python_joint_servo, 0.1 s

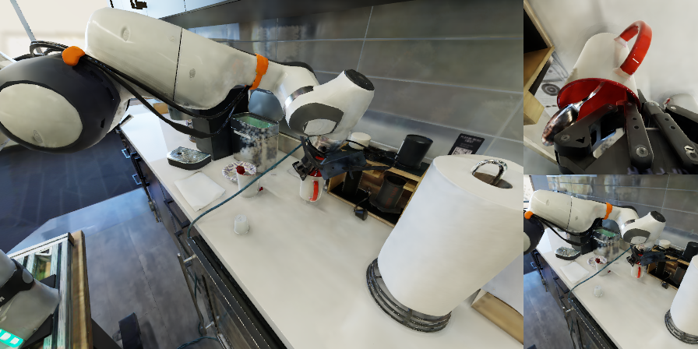R joints -19 49 0 -58 25 107 -106, 764 -164 126, 14 38 -91, -97 21 -6, 8. Camera 303 -507 487, 53 65 -54, 78 -62 1
arm.servo_j([-0.336, 0.860, -0.003, -1.008, 0.436, 1.870, -1.857])
arm.gripper.move(0.008)

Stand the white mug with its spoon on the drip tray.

arm.servo_j([-0.335, 0.850, -0.003, -1.024, 0.436, 1.881, -1.862])
arm.gripper.move(0.000)
